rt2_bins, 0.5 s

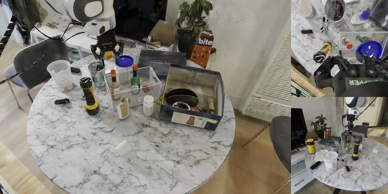R 627 88 239, 1 1 -100, 83 -56 0, 54. Camera 133 -467 742, 58 41 -70, 60 -80 2

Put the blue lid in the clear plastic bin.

0 132 127 124 128 128 126 100
